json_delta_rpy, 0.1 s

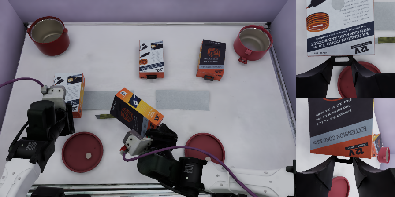R 215 -26 124, 85 27 -45, 52 -45 73, 37. L 269 294 94, 72 3 -70, 1 -100 -3, 39. Camera -2 28 854, 42 -3 -91, -3 -100 2

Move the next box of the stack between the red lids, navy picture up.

{"right": {"position": {"x": -10.7, "y": -0.7, "z": -3.7}, "rotation": {"roll": -3.5, "pitch": -2.1, "yaw": 1.8}, "grip": 0.37}, "left": {"position": {"x": 12.6, "y": 18.0, "z": -1.3}, "rotation": {"roll": 0.2, "pitch": -0.1, "yaw": 0.7}, "grip": 0.39}}
